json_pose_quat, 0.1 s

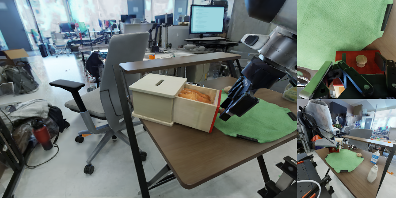R 526 120 48, 30 29 -91, -69 73 0, 64. Camera 265 454 281, 84 -31 -46, -36 -93 -2
{"arm": {"position": [0.526, 0.120, 0.048], "rotation": [0.199, -0.360, 0.908, 0.079], "gripper": 0.064}}

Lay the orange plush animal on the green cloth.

{"arm": {"position": [0.526, 0.119, 0.050], "rotation": [0.199, -0.358, 0.909, 0.079], "gripper": 0.063}}
